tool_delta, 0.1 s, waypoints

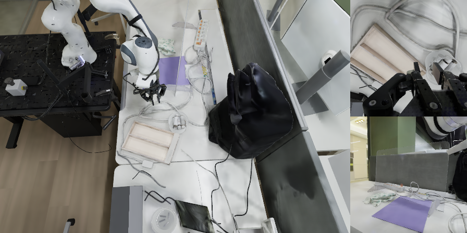R -97 905 551, 7 98 -21, 90 3 44, 30. Camera 1092, 1 89 46, 100 -1 0

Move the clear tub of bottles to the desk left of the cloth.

R456527561495494523499
